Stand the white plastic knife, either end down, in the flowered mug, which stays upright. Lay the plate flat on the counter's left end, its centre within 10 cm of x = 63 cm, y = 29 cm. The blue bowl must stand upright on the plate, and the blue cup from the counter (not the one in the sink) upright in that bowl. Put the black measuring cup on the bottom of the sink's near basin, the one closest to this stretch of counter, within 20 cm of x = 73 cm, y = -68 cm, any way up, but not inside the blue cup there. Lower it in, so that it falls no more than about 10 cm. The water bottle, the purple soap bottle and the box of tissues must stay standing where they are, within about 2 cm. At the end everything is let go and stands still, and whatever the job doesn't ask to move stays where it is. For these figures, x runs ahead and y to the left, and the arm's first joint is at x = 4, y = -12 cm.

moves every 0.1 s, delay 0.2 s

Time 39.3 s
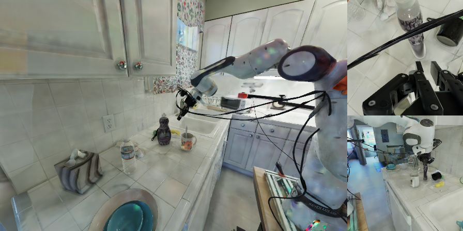C520 R501580442445581479498523597020e605494361

R443547546488521483500
R453536537491516486500
R461527529494512488500
R474514520497508492500
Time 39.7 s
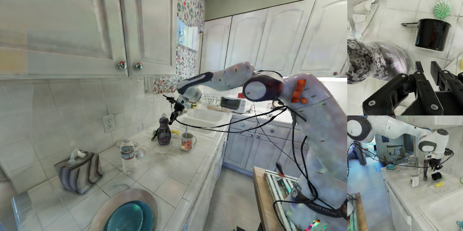C520 R486595454454586477526537589020e589514375

R484505513500505495500
R491500507501502496500
R495497503501501497500
R496496501501501497500
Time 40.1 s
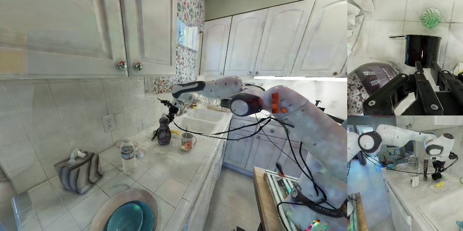C520 R479601460457587477534539585020e583529382

R497498500500501497500
R498500500
R498501500
R498502500
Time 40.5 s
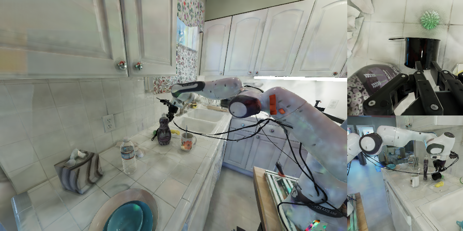C520 R478600461458588477536539585020e583531383

R499502499
hold
hold
hold
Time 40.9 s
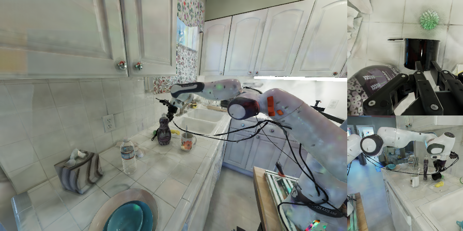C520 R478600461459588478536538585020e582533383

hold
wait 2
R500499499500500500540
R500499499500500500540
R500499499500500500540
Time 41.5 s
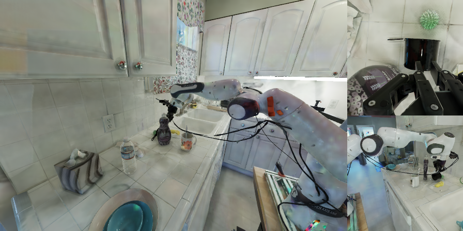C520 R478601461459589478536538585022e582533383

R500499499500500500540
R500500499500500500540
R500500499500500500539
R497508498500504500531
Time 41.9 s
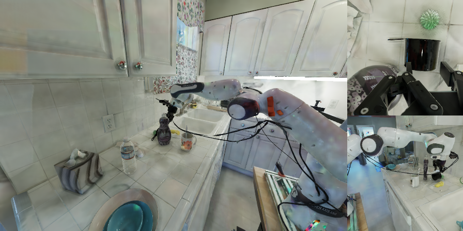C520 R478601461459589478536538585053e582533383

R493516496500508500522
R487530494501510500513
R483540491501511501505
R481543490500508501500
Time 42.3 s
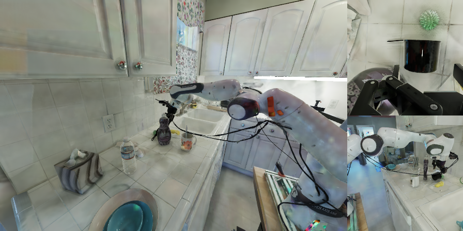C520 R476603460459589479540538584086e581533382

R481542491500506501500
R483534495500504502500e488520496
R485528499500503503500
R489518502500502503500
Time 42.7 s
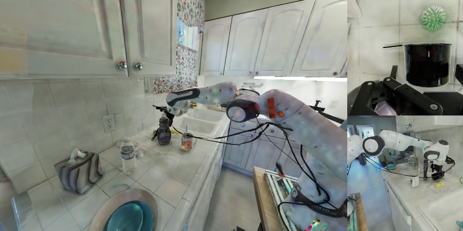C520 R472614456460590482546537581088e578534380

R491510504501501503500
R492504506501501503500
R493502507501501503500
R492502506501501503500
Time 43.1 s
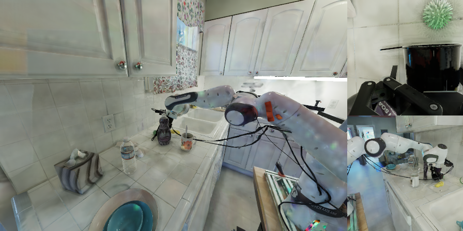C520 R470619455460590482547537580088e576537379

R492503505501500503500
R493504504
R495504503
R497503503
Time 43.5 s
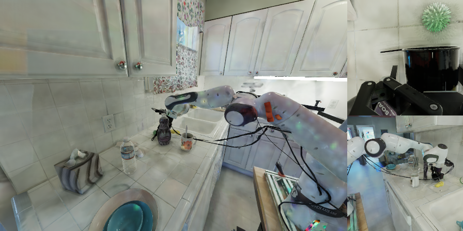C520 R470619456458589483547538580088e576538379

R499501502
hold
hold
hold
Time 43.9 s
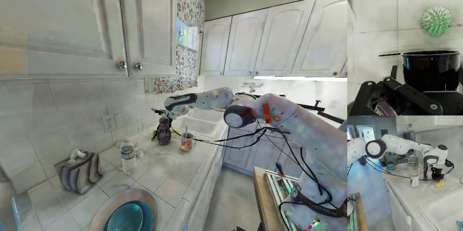C520 R468620456457589483547537580088e576540379

hold
hold
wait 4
R501499499499500500460
R501499499499500500460
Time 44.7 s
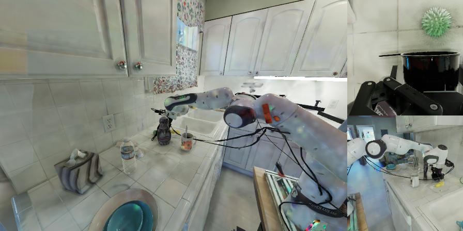C520 R468620457457589484546537581088e576540379

R501499499499500500460
R501499498499500500460
R505487501499500500460
R509476504499500500460
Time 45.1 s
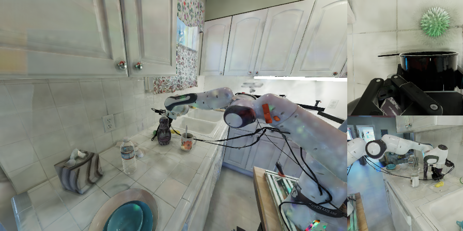C520 R468620457457589484546537580073e576540380

R517460514500501501460
R525448521501502501490
R535444535504505503490e515463497
R543446544506508503490
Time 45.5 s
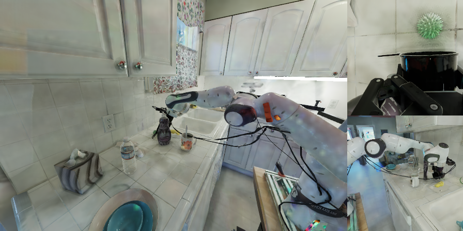C520 R470614460456588485547537580073e577537380

R556460546505509501490
R565473545504509499490
R572487542503509497490
R576495539503509495490
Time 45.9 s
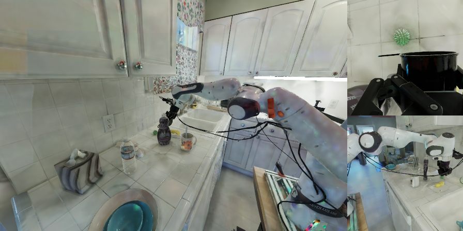C520 R482599476453588494552533579073e582530381

R578501535502509493490
R579504532502508491490
R580507530502508490490
R581510528502508489490
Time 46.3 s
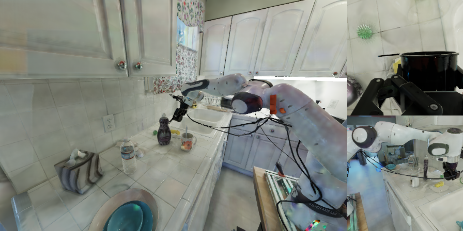C520 R505597491456590501561528574073e588524383

R581514526501508488490
R581517525501508487490
R580524521501509486490
R578530519501510486490
